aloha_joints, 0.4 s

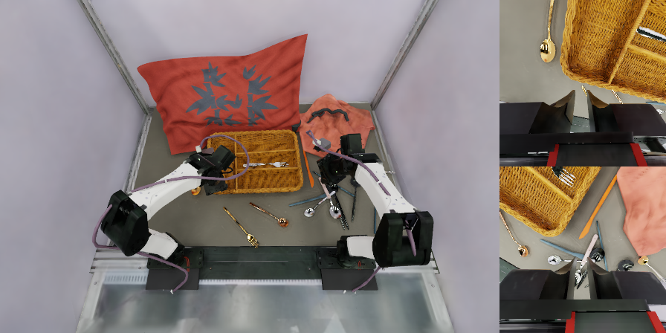R joints 3 74 52 -42 -18 -29, 273 -254 110, 39 34 -85, 60 -80 -5, 21. L joints -38 83 60 -53 -19 -53, 236 158 105, 38 12 -92, 31 -95 1, 25. Camera -165 -2 963, 50 4 -86, 0 -100 -4
[-0.669, 1.450, 1.045, -0.920, -0.337, -0.932, 0.29, 0.053, 1.291, 0.901, -0.725, -0.323, -0.507, 0.24]

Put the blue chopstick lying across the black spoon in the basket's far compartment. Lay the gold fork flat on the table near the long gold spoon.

[-0.842, 1.471, 1.096, -1.096, -0.391, -1.280, 0.29, -0.145, 1.157, 0.822, -0.746, -0.263, -0.463, 0.25]
